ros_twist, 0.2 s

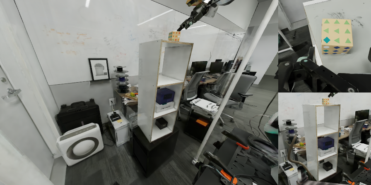R 641 -101 372, 27 66 -70, 92 -38 -1, 88. Camera 170 517 215, 78 -49 -40, -52 -85 3

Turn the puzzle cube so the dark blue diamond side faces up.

twist: {linear: {x: 0.010, y: 0.047, z: -0.046}, angular: {x: 0.00, y: 0.00, z: 0.00}}
gripper: {position: 0.088}
